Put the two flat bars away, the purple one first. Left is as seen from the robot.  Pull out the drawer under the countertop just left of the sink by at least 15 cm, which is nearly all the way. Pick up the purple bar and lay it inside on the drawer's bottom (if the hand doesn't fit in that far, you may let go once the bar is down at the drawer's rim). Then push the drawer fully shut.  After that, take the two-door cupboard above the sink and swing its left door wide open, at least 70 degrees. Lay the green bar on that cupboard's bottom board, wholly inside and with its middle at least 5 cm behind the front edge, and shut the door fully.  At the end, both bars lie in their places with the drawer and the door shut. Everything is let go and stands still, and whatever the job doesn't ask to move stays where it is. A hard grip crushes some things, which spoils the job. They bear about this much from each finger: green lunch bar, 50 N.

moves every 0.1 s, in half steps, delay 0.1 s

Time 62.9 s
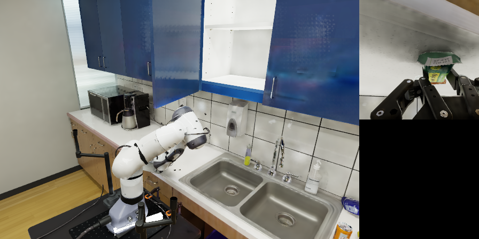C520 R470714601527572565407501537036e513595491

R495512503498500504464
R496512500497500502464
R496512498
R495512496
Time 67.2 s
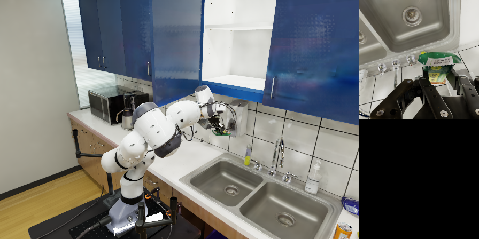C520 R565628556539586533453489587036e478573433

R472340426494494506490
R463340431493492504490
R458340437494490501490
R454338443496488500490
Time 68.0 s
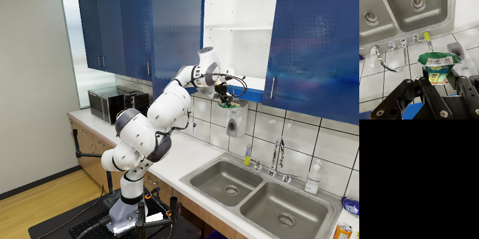C520 R566579533540583539448486584036e468575424

R496346528492484484490
R517356560490486480490
R544386597489488481490e518418627
R563408621488492479490e523416644
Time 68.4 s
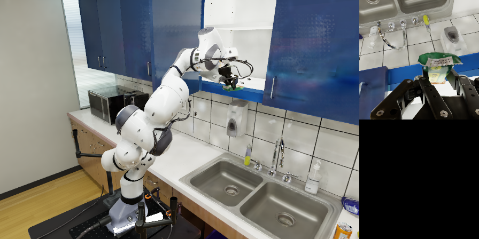C520 R569554527546577545441489580036e469572428

R578438635487496482490
R580456638488498484490
R562470624490500487490
R546474608492500491490
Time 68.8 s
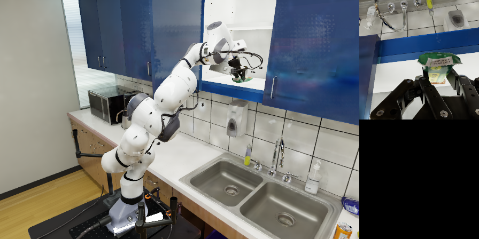C520 R586545541552573545438495579036e476564445

R519474582491500493490
R500474566492498495490
R482474552493498497490
R471476545496498498490
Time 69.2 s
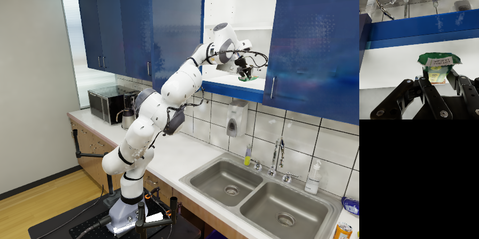C520 R595545548554572543439498579036e481562455

R465478542
R460482542495496499490
R460484542495496499490
R459486545495496499490
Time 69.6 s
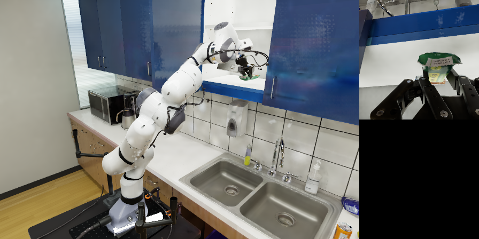C520 R596544549555572544439498580036e481562457

R465488539495498499490
R474490527493498497490
R485496514
R496500500
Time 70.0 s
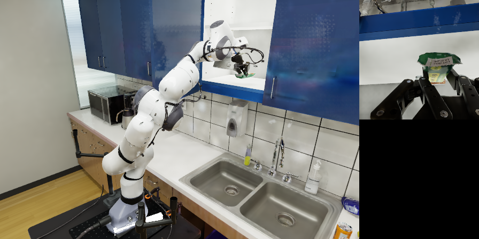C520 R591542554554572543438500578036e479560459

R502504492
R504504488
R502504492
hold
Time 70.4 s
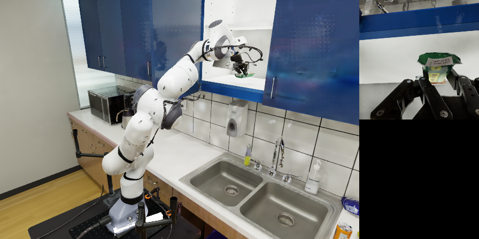C520 R591542554555572542439501579036e478559460

R497502502
R496502505
R496502505
R496502505
R494502506
R496502505
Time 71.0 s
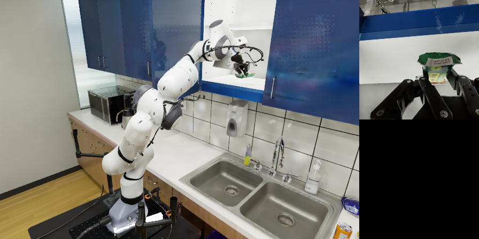C520 R591542553555572542439501579036e478559460

R496504505
R498504504
R499504503
hold
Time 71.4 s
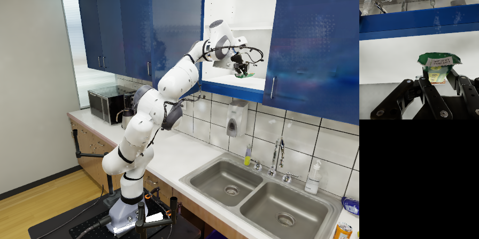C520 R591542554554572543438500578036e479560460

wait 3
R513506506
R524512516
R541520529
R556522539
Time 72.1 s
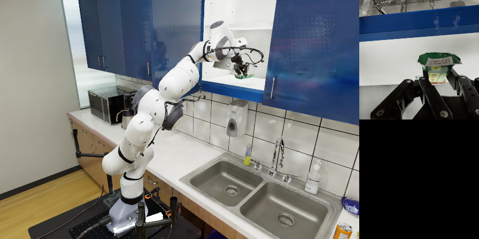C520 R591544555553573543437500578036e480560461

R563516544
R568512543501502495490
R560506534503504493490
R553504527502504492490
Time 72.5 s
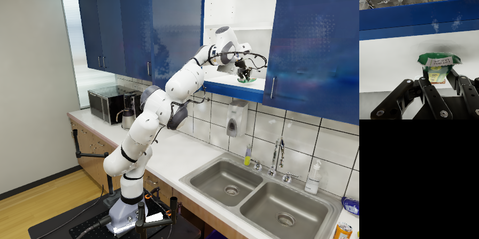C520 R598551562551575543437499578036e485562466

R543502514502504492490
R535502505502504492490
R528498500503504493490
R524500497501504495490
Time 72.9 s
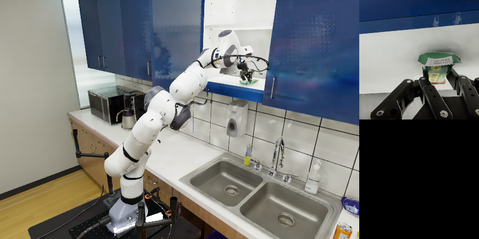C520 R602553566552574543437499578036e488564469

R521500497501504495540
R519500496499504494540
R519500496499504494540
R517498497499504494533
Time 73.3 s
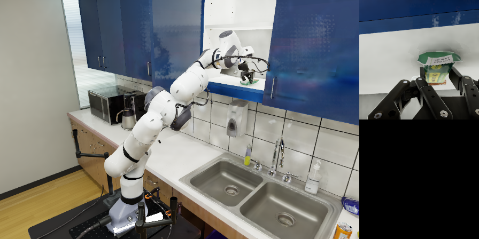C520 R603554565552574544437498578049e488564469

R515494498499504494524
R515492498500504493515
R513492499500504493506
R509494499
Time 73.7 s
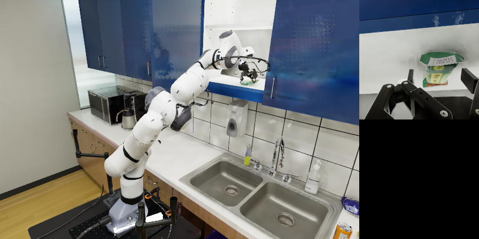C520 R604554565553573543437500578078e489564469

R503496498
hold
hold
hold
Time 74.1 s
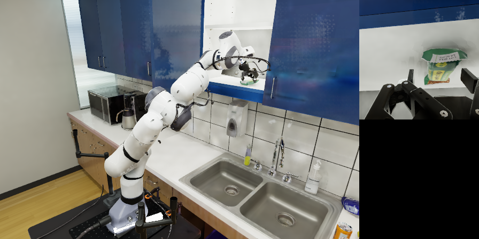C520 R605553565554572543438500578078e489564469

hold
hold
hold
hold
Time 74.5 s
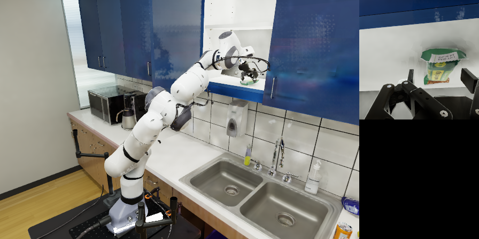C520 R605553566554572543438500578078e489564469

R500502496
R500502496
hold
hold
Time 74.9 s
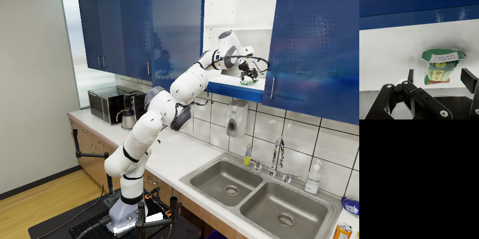C520 R604553565555572542438501579078e488564469

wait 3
R491486493
R483472487
R463458469
R445450454
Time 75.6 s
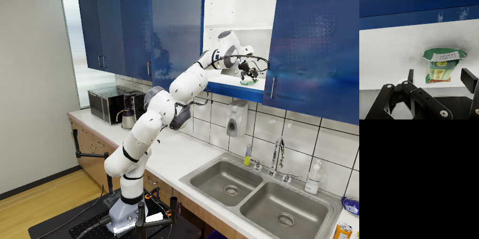C520 R604552564556572542439501579078e487563468

R417454428501500506491
R396462408502500508491
R379470388503502510487
R368476376503500510493
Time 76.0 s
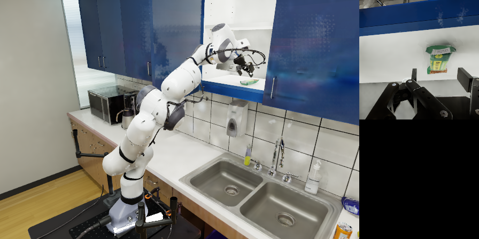C520 R595543554557571542440501580068e479560460

R358478371507498512489
R350474370512496512494
R345470369516494511490e416542364
R340466369518494510494e415550369
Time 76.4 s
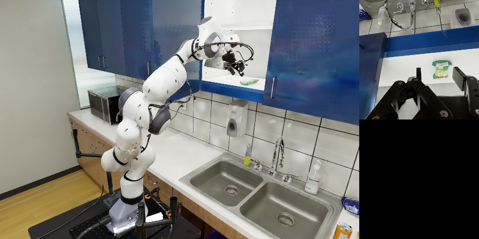C520 R577539535557573538444500583055e466560444

R334466371518494510490
R329466374517494509494
R323468380516496507490
R320470382516496504494
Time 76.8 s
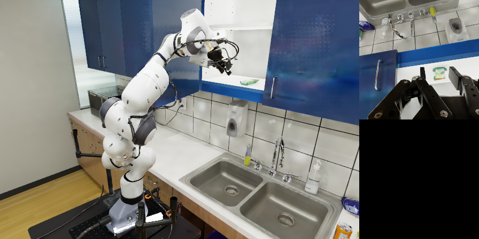C520 R557534517556572541446494584043e453565430

R315472389515498502490
R311474394514500501495e399572425
R306478402513502499490e395570437
R305480407512504497494
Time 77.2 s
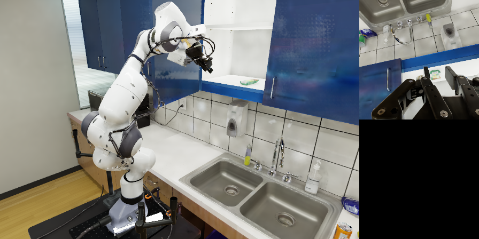C520 R536529505556571543448490585032e442571420

R300482419511508496487
R298484427510508494493
R295488441508510490487
R294490448507512489493e396564485
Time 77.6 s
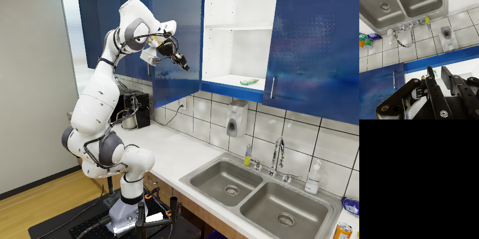C520 R506525494561567541454488588018e425579416

R297494468506518487488e391558500
R299496483505522485493
R319498517500528481490
R338500545498532480495
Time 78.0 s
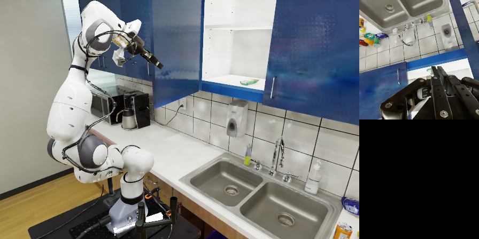C520 R478523494570562535463490592005e410584417

R383504577495534480500
R420504599493536481500
R468500615492534484500
R503490622494530485500e446450605
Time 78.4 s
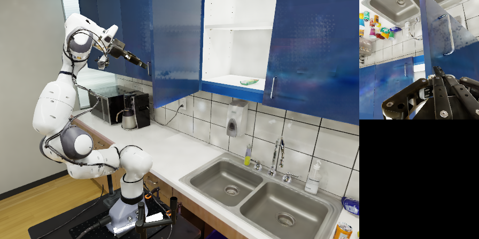C520 R463525505581555521478496597000e398584425

R530482608493526488499e463446599
R541476592493522488499
R539468565496516489499
R530460547497512488499
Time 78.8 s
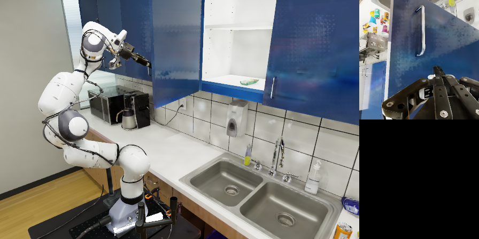C520 R471528527585552502496503600000e391575442

R520454521500506488499
R515452505500504488499
R511452487501500490499
R510454473504498491499
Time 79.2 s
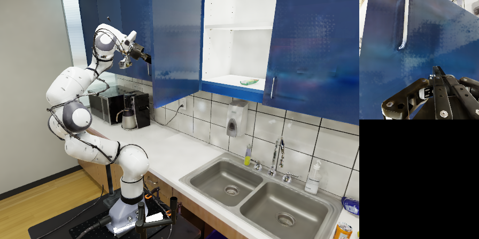C520 R481528533586550495503506600000e392570449

R517456462504496491499
R523460453504494491499
R541464443504492491499
R551468437503490489499
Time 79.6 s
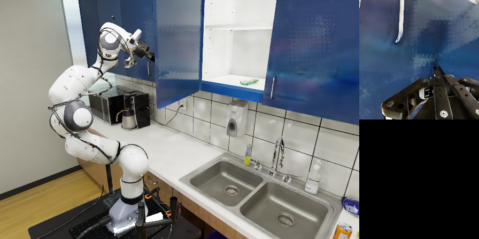C520 R488526530587550495504503600000e394569449

R563470434503488489499
R571472432504486488499
R580474436504486488499
R587474439504486488499e511514461
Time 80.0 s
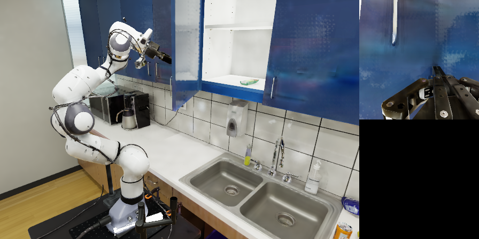C520 R503525523587549498502500600000e397568445

R594474446506486490499e517506469
R596474454506488490499
R601470466504488491499
R604468480503488489499
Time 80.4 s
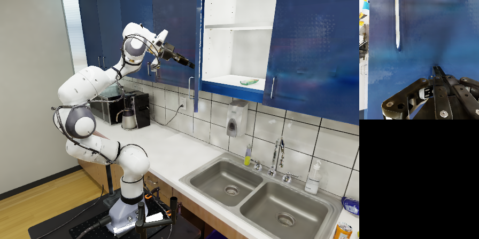C520 R522526516588548503499496600000e400567443

R608466494503488489499
R610464502504488491499
R612462512504488491499
R612456519506488490499
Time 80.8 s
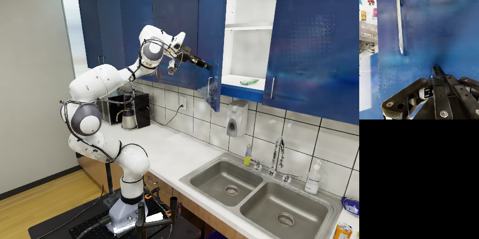C520 R539528515588546507496493600000e406563444

R611448529506488490499
R609442538506488490499
R603440543504488491499
R598438546504488491499
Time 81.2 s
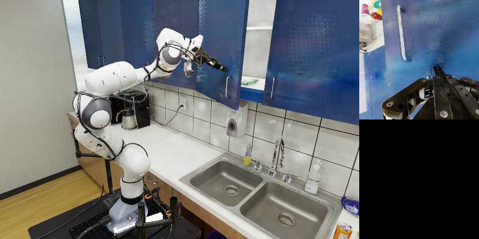C520 R560530518588545512492489599000e417556449

R585436549504490491499
R575436551504490491499
R559434551505490492499
R549434550505488492499
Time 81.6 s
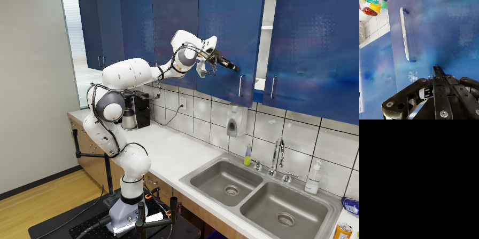C520 R576530524589543514490488599000e428552456

R538434547505488492499
R530434543505490492499
R522436541505490492499
R516436539504490495499
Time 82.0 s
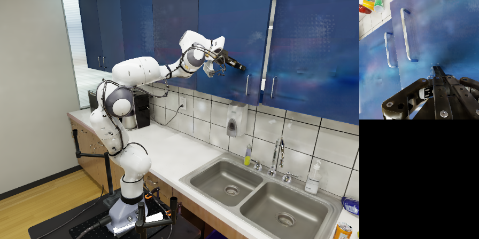C520 R585530529589543516489486598000e435549461

R510436536504490495499
R506436534503490493499
R502436531503490493499
R499438529503490493499
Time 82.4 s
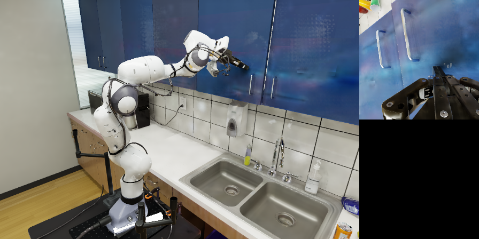C520 R590530533589543517488485598000e439549465

R495438526503490493499
R492438526503490493499
R488438523503490493499
R488440526503490493499
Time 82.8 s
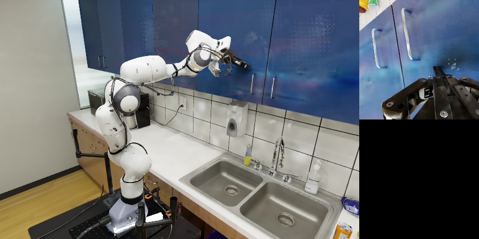C520 R592530534589543518488485598000e441548467

R488440526503490493499
R488440526503492493499
R488440526502492492499
R488440526502492492499
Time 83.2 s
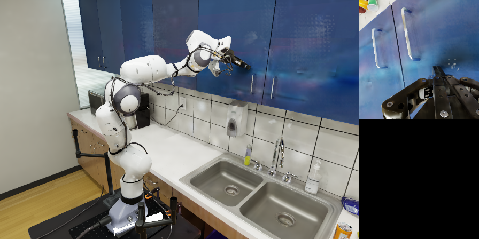C520 R592530534588543518487484598000e441548467

R488440526502492492499
R488440526502492492499
R488440526502492492499
R488440526502492492499
R488440526502492492499
R488440526502492492499
R488440526502492492499
R488440526502492492499
R488440526502492492499
R500500500500500500499
hold
R491498496
R476478498
R468462505503496493499
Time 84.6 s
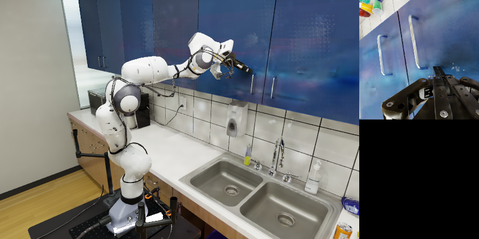C520 R594535531588546516490485598000e442548467

R466456506503494493499
R466454506503494493499
R466452506503494493499
R466452506503494493499
R452450498503494493514
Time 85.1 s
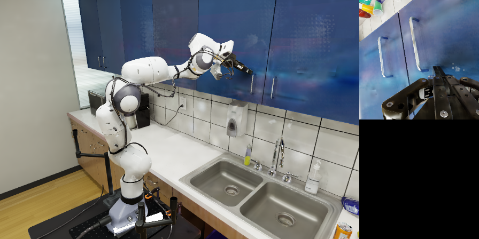C520 R594535531588546516490485598000e441548467

R439452488503496493506
R429464470501496495517
R423480457499498498509
R422490451498500501532
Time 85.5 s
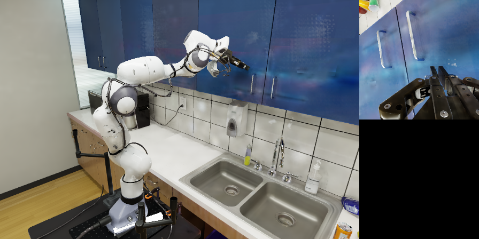C520 R589530531589543518487484598009e439549464

R424496450498500501523
R426496451498500501540
R429500452498500501534
R432500452497502502540
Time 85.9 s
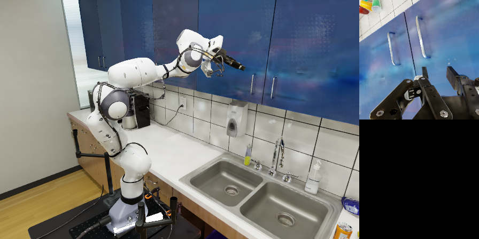C520 R580528525589542519487483598042e431551457

R434500456497502502534
R444498461497502502531
R455498468498502501522
R470498476498500501513
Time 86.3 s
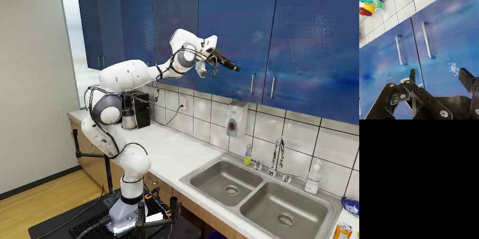C520 R573528520589542519487483598078e425553451

R478500483
R486498488
R489496490
R489494490
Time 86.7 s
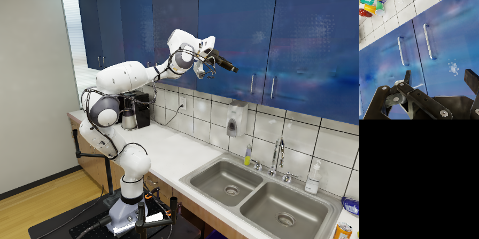C520 R571529518588542520487482598087e423555450

R489494490
R489494490
R491494493
R495496496
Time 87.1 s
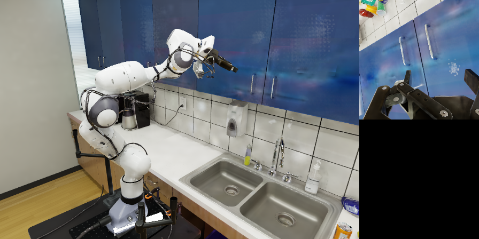C520 R570529517588543519487483598087e423555449

hold
hold
R504500502
R504500502
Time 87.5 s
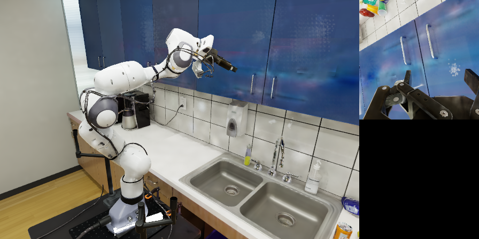C520 R569528517588543519487484598087e422555449

R504500502
R504500502
R504500502
R504500502
R504500502
hold
hold
hold
R500496500
R500496500
R500496500
R500496500
R500496500
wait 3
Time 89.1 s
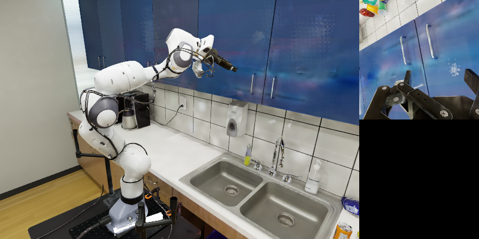C520 R569528517588543519487484598087e423555449

hold
hold
hold
hold
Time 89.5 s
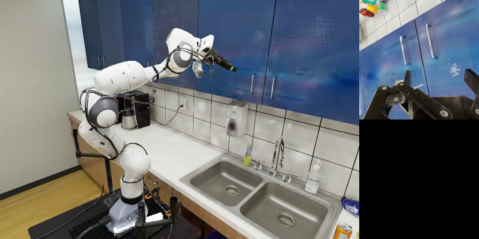C520 R569528517588543519487484598087e423555449

done
